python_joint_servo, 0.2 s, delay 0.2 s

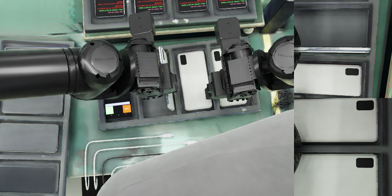R joints -63 -44 103 -101 -133 21 -57, 316 -148 29, 2 0 -100, 4 -100 0, 11. L joints -72 29 -111 -101 149 3 51, 329 -16 71, 3 -24 -97, 5 -97 24, 9. Camera 150 46 929, 19 -1 -98, -8 -100 0
right.servo_j([-1.091, -0.767, 1.793, -1.757, -2.317, 0.359, -1.002])
right.gripper.move(0.011)
left.servo_j([-1.249, 0.512, -1.931, -1.760, 2.608, 0.050, 0.883])
left.gripper.move(0.009)

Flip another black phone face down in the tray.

right.gripper.move(0.000)
left.servo_j([-1.242, 0.509, -1.927, -1.747, 2.602, 0.063, 0.861])
left.gripper.move(0.021)
